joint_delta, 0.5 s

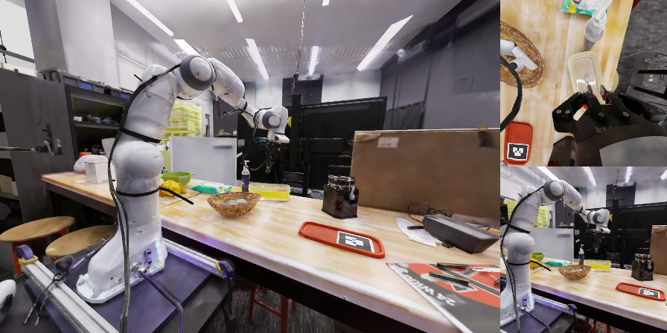R joints -19 18 -6 -98 13 112 52, 589 -219 159, 1 19 -98, 99 13 4, 26. Camera -294 -534 306, 89 44 -13, 44 -90 1

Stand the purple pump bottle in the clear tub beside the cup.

R571399498485415451722532
